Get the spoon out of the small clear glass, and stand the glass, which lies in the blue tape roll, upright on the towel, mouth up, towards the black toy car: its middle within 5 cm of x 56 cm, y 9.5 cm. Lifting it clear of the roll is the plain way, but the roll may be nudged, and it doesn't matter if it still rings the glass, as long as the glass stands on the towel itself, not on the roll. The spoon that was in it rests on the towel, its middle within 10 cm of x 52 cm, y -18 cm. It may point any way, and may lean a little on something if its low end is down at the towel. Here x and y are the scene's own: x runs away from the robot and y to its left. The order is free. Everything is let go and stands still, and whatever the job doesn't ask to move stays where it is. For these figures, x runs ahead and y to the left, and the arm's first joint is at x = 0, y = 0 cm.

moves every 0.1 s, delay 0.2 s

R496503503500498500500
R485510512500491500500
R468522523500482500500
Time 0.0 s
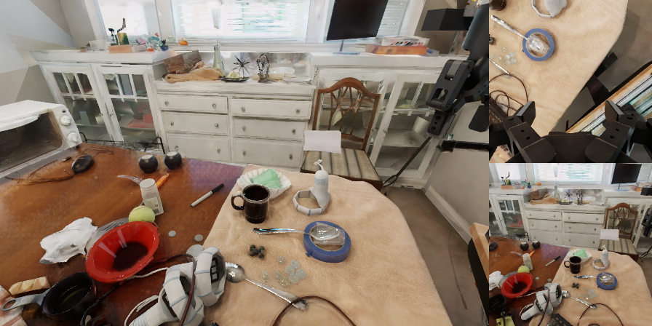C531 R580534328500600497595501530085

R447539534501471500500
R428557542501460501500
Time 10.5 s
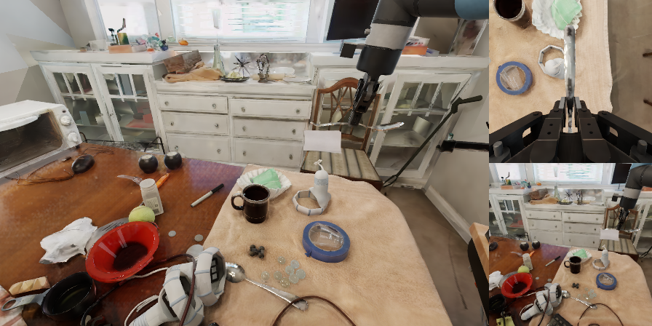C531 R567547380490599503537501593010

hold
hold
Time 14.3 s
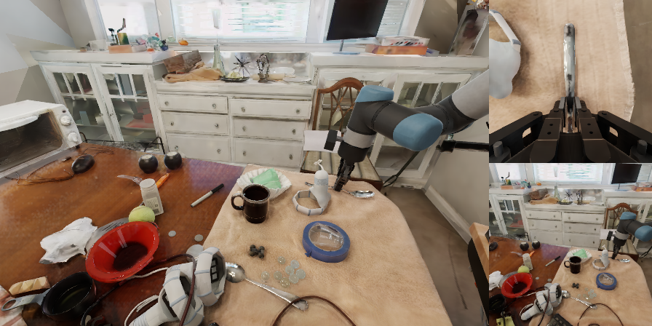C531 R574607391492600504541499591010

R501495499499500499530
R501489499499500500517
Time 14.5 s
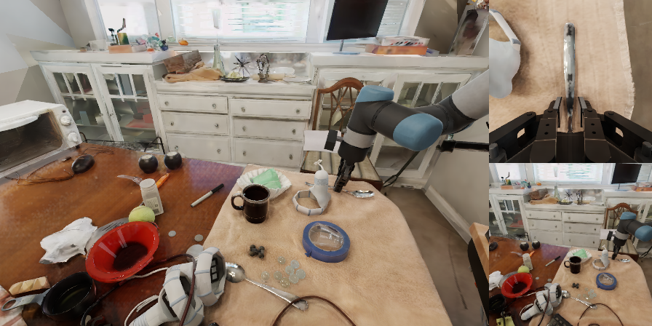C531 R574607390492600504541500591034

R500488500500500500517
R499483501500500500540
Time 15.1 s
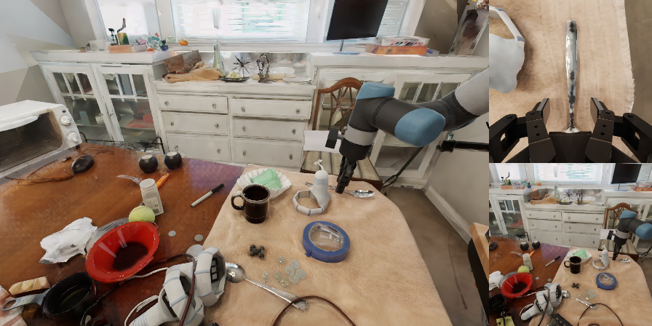C531 R575603389493600502541501591071

R498482503
R498488503
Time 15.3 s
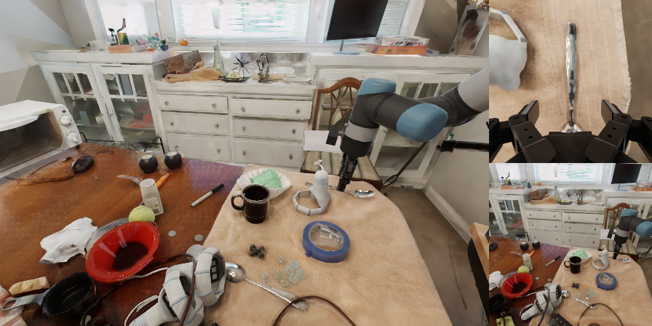C531 R575601389493600502541501591077

R498491503
R498493503
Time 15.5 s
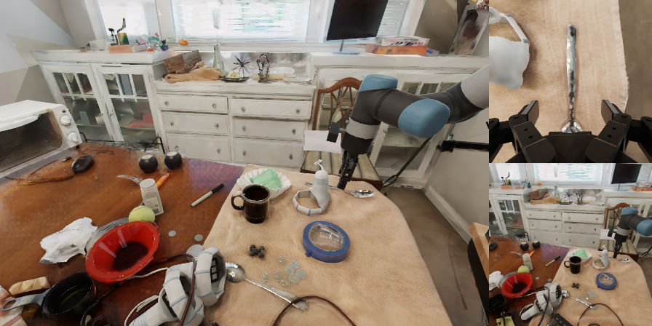C531 R575599389492600502541501591077

R499495503
R499496502
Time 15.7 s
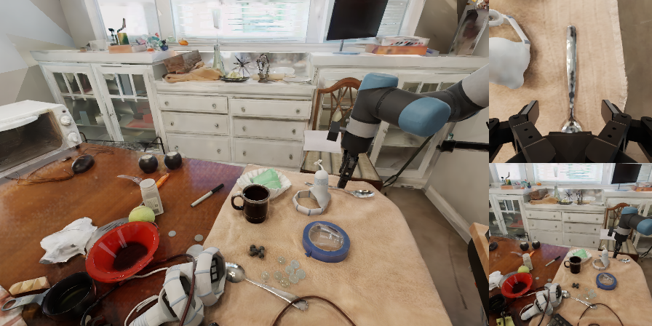C531 R575599390492600502541501591077

R499498501
hold
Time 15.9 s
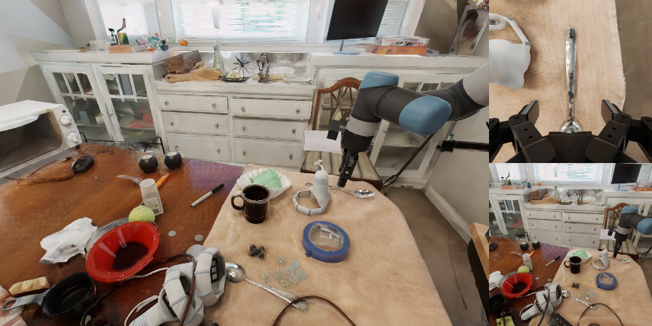C531 R574598390492600503541501591077

hold
hold
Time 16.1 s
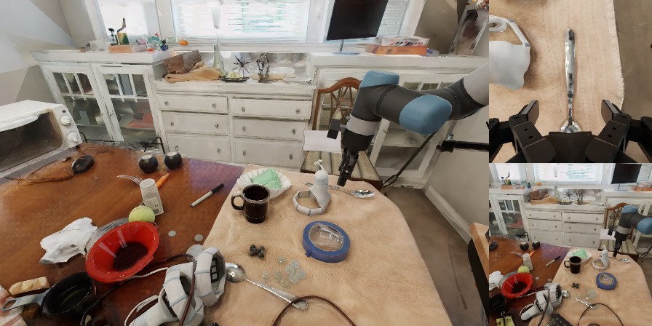C531 R574598390492600503541500591077

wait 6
R497498493499499498500
R489487475497498495500
R480471451495496490500
R473454426494495485500
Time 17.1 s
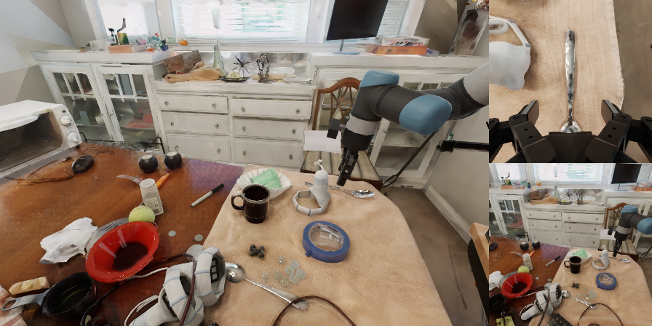C531 R574598389493600503540501591077

R473441409494493481500
R478438406495493481500
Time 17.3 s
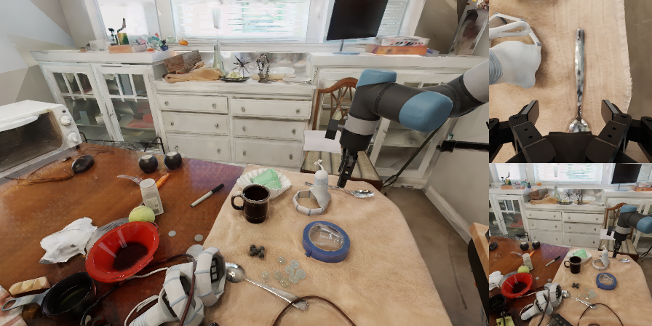C531 R571594383497600500539501592077

R486446420497493483500
R493460444498495489500
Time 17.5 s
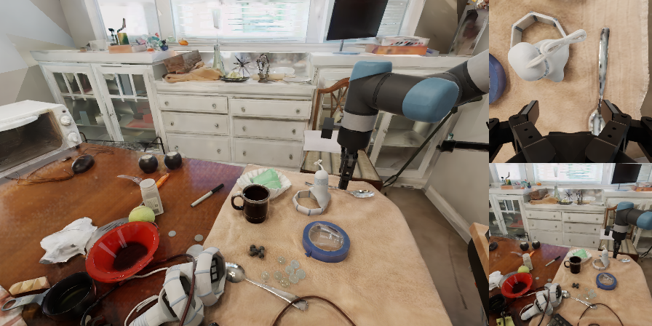C531 R567587371505600497536501593077

R497474466499497493500
R499485483500498497500
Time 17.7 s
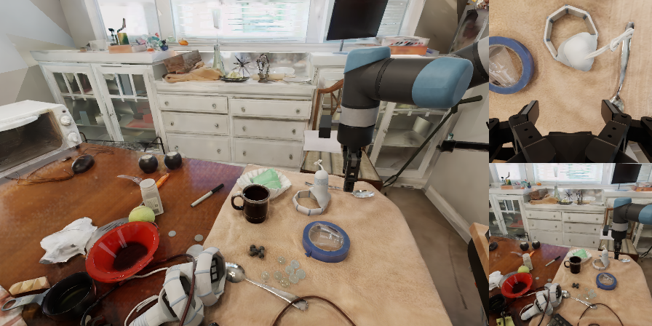C531 R566581362512599496534500594077

R499492492
R499495497
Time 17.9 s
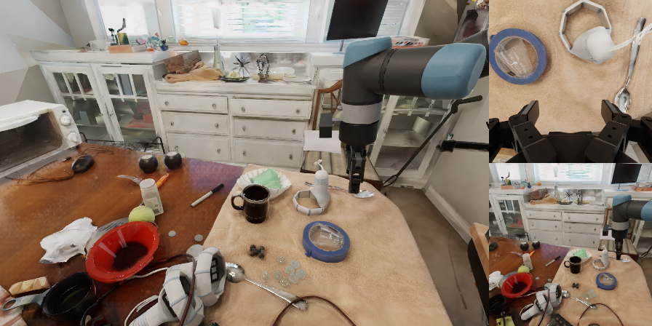C531 R565578358515599495532500595077

R500496499
R500497500
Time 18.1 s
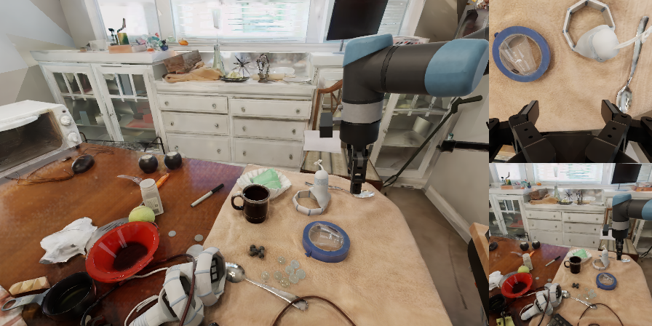C531 R565578357515599495532499595077

R500498501
hold
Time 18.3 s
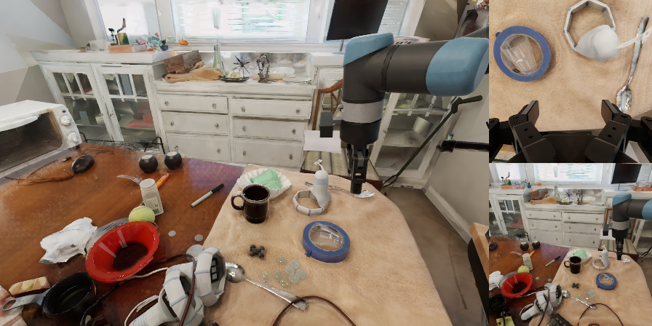C531 R565577357515599496532499595077

hold
hold
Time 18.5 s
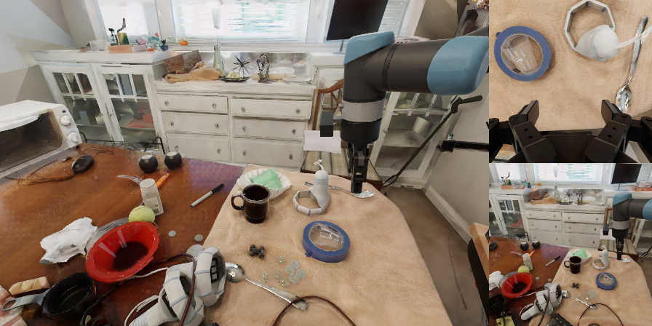C531 R565577357515599496532499595077

hold
R492502497499500498500
R471507489496498494500
R444514475494496488500
R421522459493494482500
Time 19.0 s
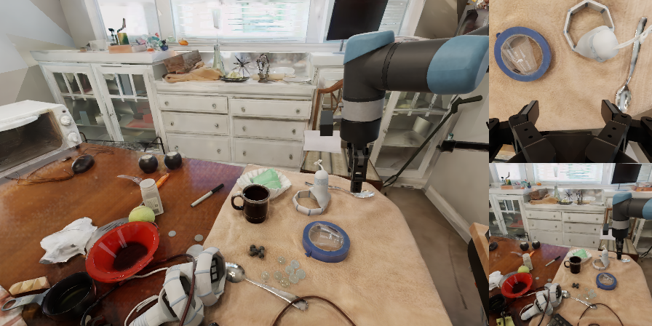C531 R563577357517598495532499595077

R412528448493493479500
R423527449495493481500
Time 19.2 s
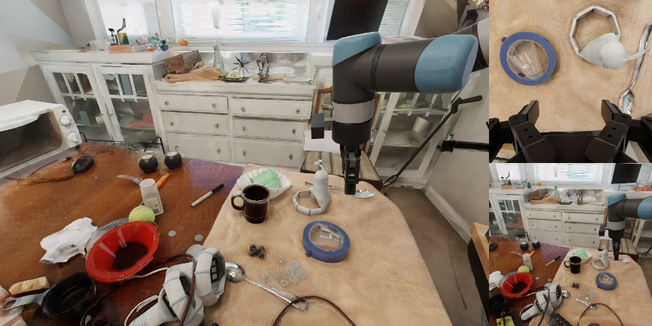C531 R554579353523597493529500596077

R445522460497495486500
R467515474498497491500
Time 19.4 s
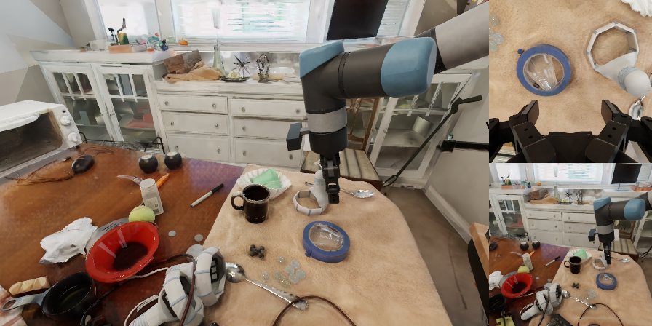C531 R544582347531595491527500596077

R483510485499498495500
R492506492499499497500
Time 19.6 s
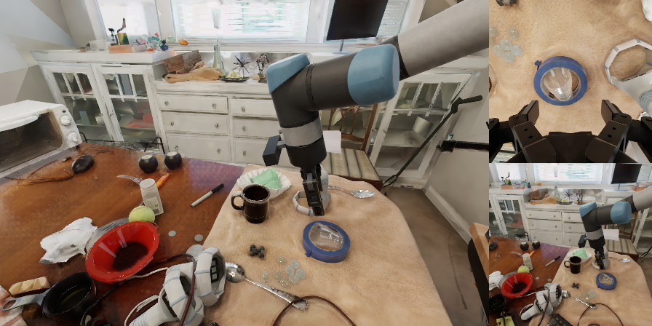C531 R539584344535593491525500597077

R497504496
R499504497
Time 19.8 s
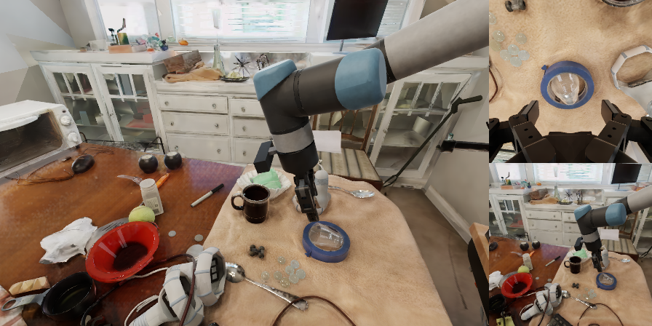C531 R538585342536593491524500597077

R500503498
R500502499
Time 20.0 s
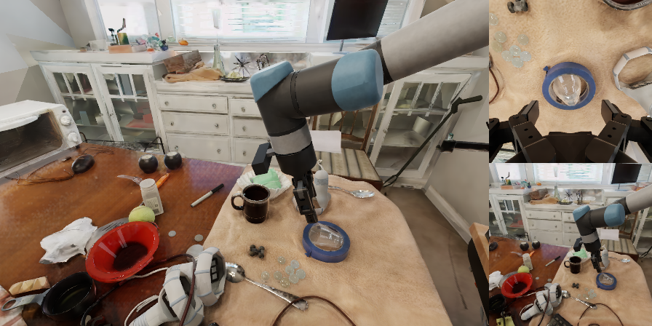C531 R537585342537593491524500597077

hold
hold
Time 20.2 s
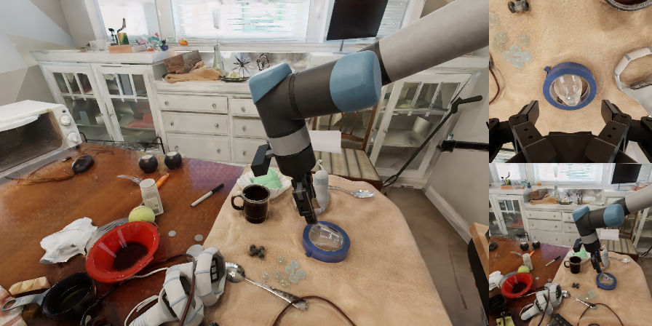C531 R537585342537592490524500597077

hold
hold
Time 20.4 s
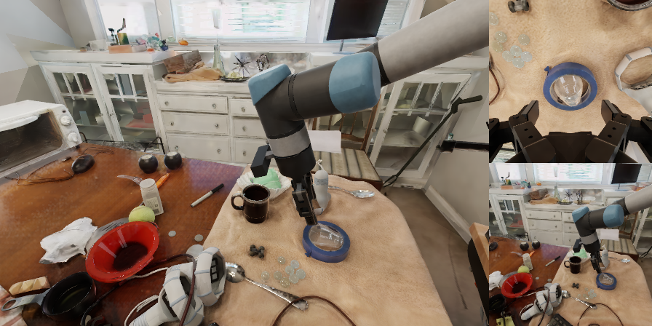C531 R537586342538592491524500597077

hold
R502505499500497499500
R503511498500493498500
R503511498500494498500
R503515496500491497500
R504518495499490497500
